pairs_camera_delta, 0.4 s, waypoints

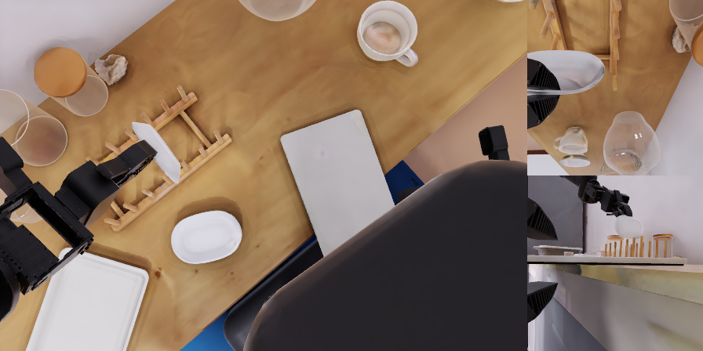R 261 39 886, -100 4 -1, 0 15 99, 44. L -176 -35 725, 48 -52 71, 51 -49 -71, 4. Camera 887, 0 -15 -99

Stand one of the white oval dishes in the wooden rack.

R: position x=+0 y=+0 z=+0 grip=-1 | L: position x=-12 y=-12 z=+1 rotation rx=+2.2 ry=+2.7 rz=-1.0 grip=-4
